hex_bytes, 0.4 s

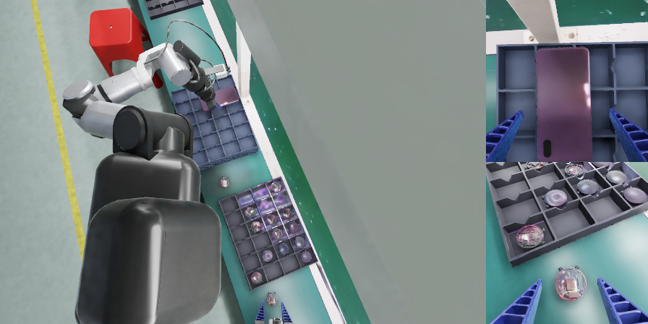R 107 968 -279, 5 66 75, 100 -3 -5, 65. L -110 894 508, 41 90 15, 32 1 -95, 103. Camera 1007, 0 97 25, 100 0 0

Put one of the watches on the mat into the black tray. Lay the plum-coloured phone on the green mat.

7FE81C8038607B67FF60B8107E383D7F583A7DB000
